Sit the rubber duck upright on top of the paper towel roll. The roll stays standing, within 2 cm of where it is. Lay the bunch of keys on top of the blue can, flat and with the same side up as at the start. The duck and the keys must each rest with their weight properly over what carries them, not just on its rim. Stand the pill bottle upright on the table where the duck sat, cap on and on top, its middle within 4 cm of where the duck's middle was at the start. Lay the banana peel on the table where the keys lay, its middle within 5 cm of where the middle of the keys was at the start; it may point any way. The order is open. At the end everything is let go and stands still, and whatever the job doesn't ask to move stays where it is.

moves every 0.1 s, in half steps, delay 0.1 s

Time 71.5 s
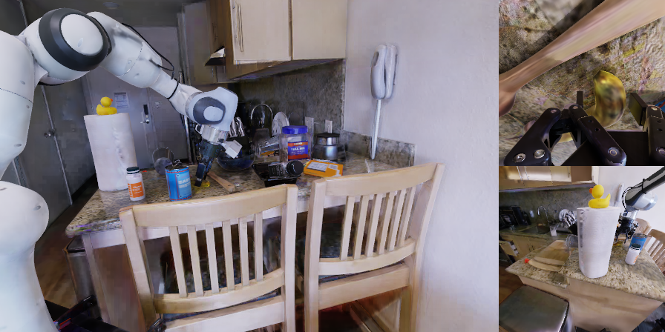C516 R450580481462593503491500400058e409475388

R504368505
R507366507
R510378506
R510424506
R511464509
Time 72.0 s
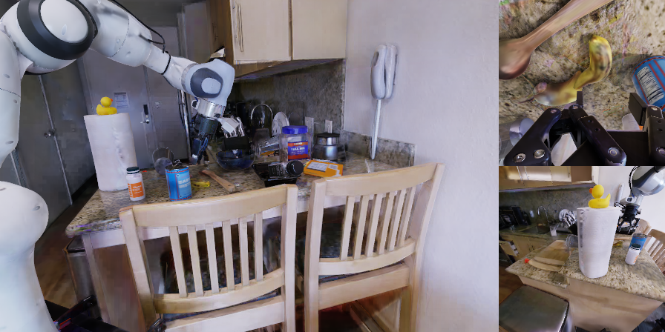C516 R449557481462593504491501400058e408471381

R510494511
R511508512
R511508512
R511508512
R510508514
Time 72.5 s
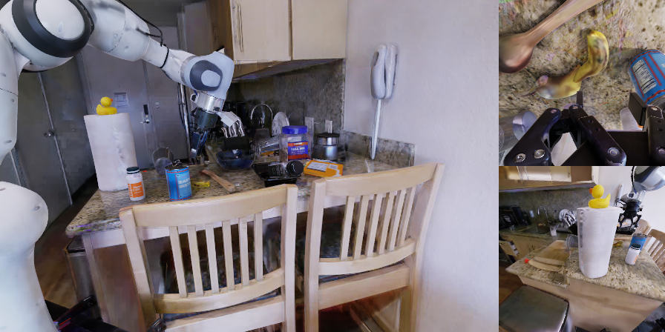C516 R449554480462593504491501400058e408470380

R509506513
R506502509
R504500505
hold
hold
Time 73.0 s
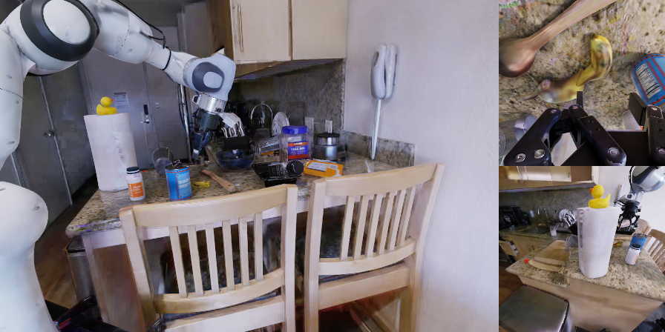C516 R450555482463593503491500400058e408471382

hold
hold
hold
hold
hold
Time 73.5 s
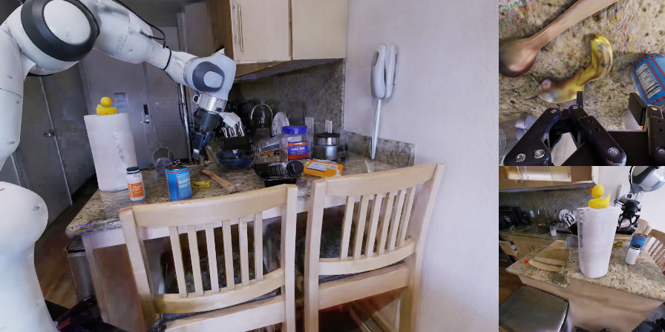C516 R450555482463593503491500400058e409471383

hold
hold
hold
hold
hold
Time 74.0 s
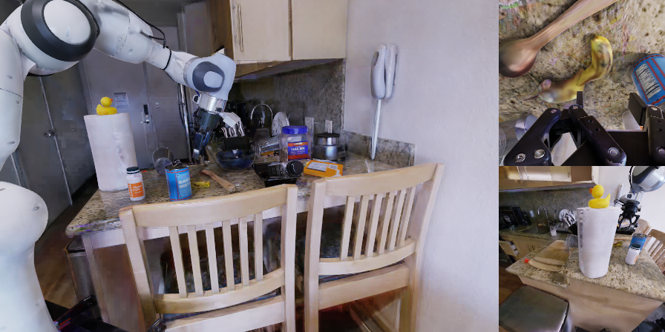C516 R450555482463593503491500400058e409471383

hold
hold
hold
hold
hold
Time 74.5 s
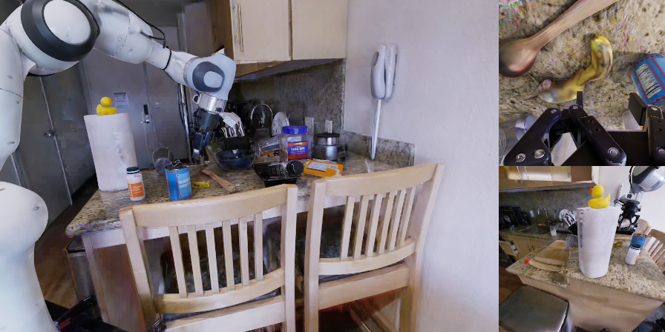C516 R450555482463593503491500400058e409471383

done
